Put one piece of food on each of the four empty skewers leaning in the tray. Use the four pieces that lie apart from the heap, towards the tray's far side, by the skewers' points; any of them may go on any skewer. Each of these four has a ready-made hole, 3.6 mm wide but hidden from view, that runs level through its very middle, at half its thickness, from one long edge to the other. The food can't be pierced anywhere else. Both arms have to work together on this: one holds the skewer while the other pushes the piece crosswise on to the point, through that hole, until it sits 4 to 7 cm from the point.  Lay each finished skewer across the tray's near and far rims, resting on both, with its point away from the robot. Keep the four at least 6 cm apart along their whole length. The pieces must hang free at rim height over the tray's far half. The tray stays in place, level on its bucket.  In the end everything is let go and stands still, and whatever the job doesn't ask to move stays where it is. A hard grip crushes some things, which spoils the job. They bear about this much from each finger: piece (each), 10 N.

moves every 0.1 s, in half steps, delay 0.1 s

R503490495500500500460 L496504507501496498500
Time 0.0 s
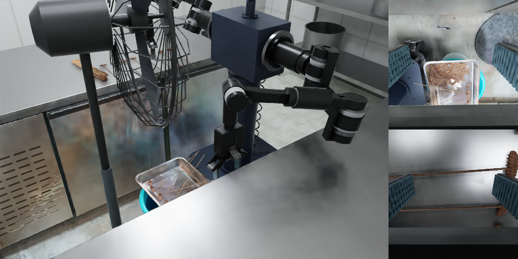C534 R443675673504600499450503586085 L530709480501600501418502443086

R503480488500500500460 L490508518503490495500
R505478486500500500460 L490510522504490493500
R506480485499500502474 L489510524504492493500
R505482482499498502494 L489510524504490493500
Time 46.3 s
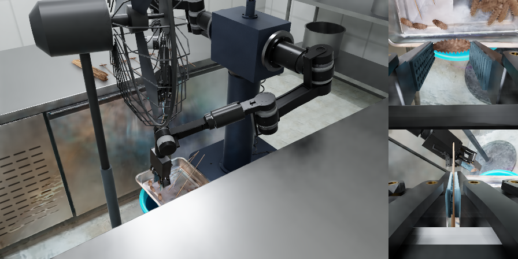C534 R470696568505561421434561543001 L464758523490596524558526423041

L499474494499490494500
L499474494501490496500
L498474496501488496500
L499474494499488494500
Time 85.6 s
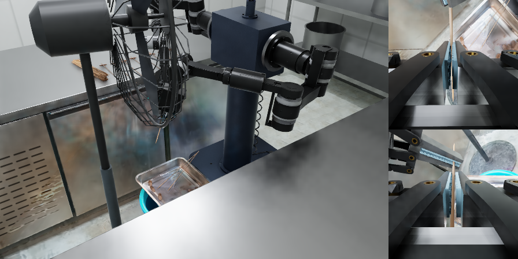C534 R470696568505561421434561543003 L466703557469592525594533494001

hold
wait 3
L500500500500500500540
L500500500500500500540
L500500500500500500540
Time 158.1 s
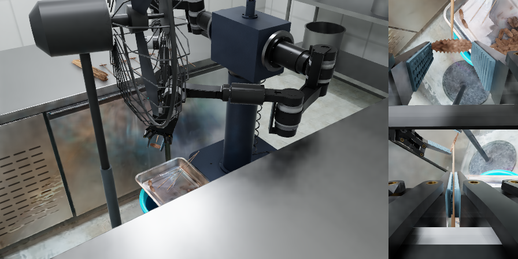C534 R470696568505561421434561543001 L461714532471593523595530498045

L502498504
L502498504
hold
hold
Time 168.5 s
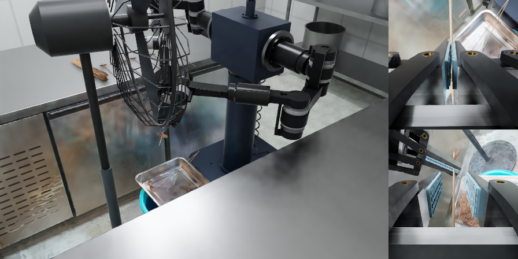C534 R470696568505561421434561543028 L469708555473587542594533494001

L513520495497502498500
L513522495493504496500
L511524495493504496500
L509524494492506494500
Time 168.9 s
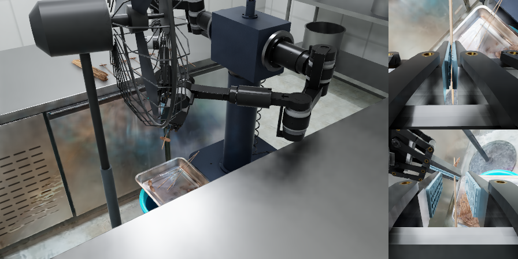C534 R470696568505561421434561543028 L472713554474588540595531492001

L507522493488508492500
L507524493488508492500
L504524493487508491500
L504524491486510488500
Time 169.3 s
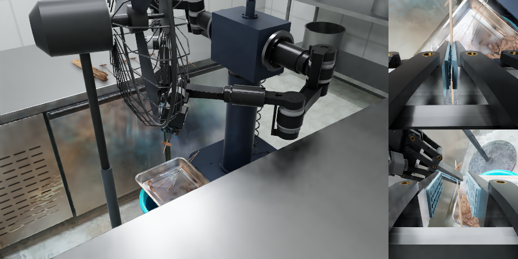C534 R470696568505561421434561543028 L473717552480592534595526485001

L504524491488510489500
L504526491488510492500
L504526493488510492500
L503524492488508492500
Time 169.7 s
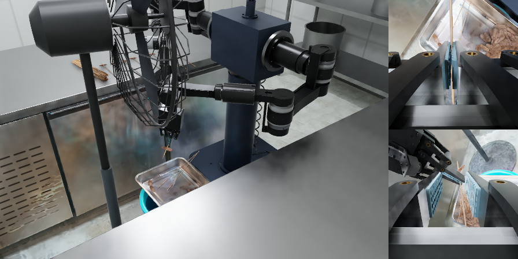C534 R470696568505561421434561543028 L474724549491596525596516475001

L504524491490510493500
L506524492490510493500
L506524492492508494500
L503524492493510496500
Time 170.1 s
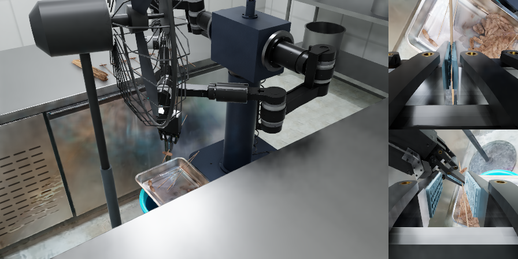C534 R470696568505561421434561543028 L475729547497598518594509468001

L503526492492510497500
L504526493492508497500
L506524492493508496500
L504524491495508497500
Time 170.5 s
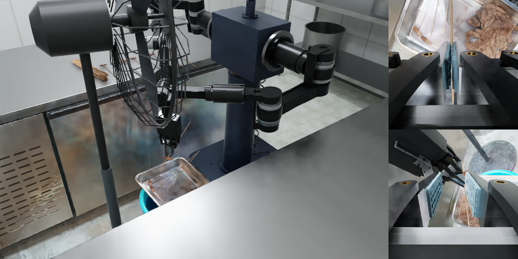C534 R470696568505561421434561543028 L476734545500599513592505462001

L504524491494508498500
L504526491494508498500
L504526491496510499500
L504524493496510499500
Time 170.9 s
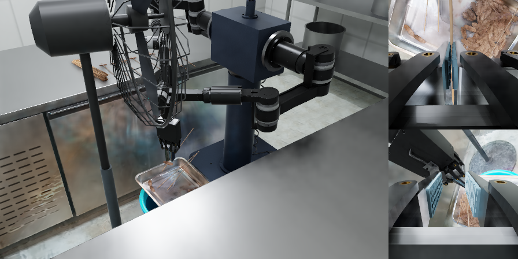C534 R470696568505561421434561543028 L477740543503600508589501455001

L504524491496508499500
L504524491497508501500
L504524491497508501500
L504526491497508501500
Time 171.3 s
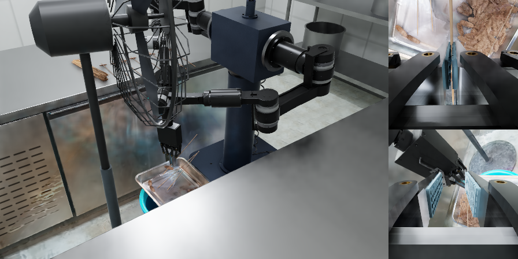C534 R470696568505561421434561543028 L478745541504600505586499449001

L504526491497508501500
L504524491497508501500
L504524491496508502500
L504526491496506502500
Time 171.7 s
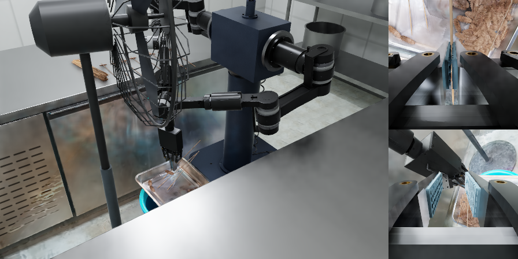C534 R470696568505561421434561543028 L479750539504600503583498444001

L504526491497508501500
L506524492499508502500
L504524493499508502500
L504524491497508501500
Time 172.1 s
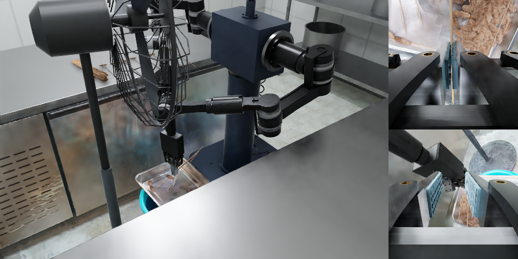C534 R470696568505561421434561543028 L480756537503600501579498439001

L504524491496506502500
L504526491496508502500
L504526491497508501500
L504524491497508501500
